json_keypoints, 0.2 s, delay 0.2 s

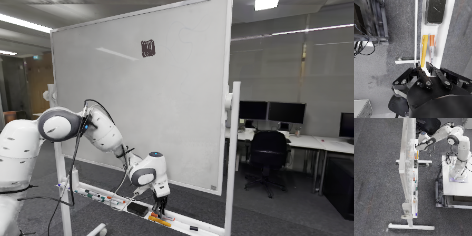R 503 -298 63, 11 -1 -99, 99 5 11, 24. Camera -191 -724 705, 89 44 -16, 44 -90 1
{"arm": {"points": [490.4, -296.6, 182.3, 481.2, -299.2, 60.7, 525.0, -297.1, 65.3]}}

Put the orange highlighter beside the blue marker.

{"arm": {"points": [494.4, -298.1, 175.8, 484.5, -297.8, 54.1, 529.2, -296.1, 58.8]}}
